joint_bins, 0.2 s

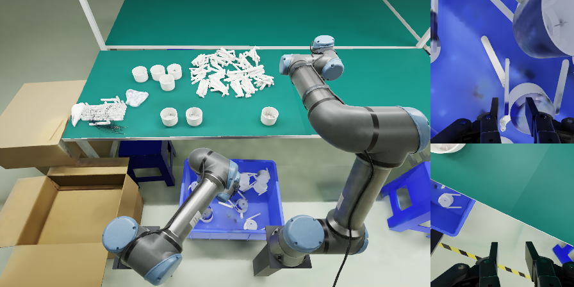R joints -90 -112 -81 -83 82 -30, 608 -480 900, -12 -14 -98, 50 -86 6, 31. L joints -123 -186 -73 -11 90 -78, 429 -131 177, 0 -1 -100, 70 -72 1, 30. Camera -199 -3 1726, 57 -1 -82, -1 -100 1

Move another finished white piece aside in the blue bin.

128 128 128 128 128 128 89 128 122 135 127 128 128 89
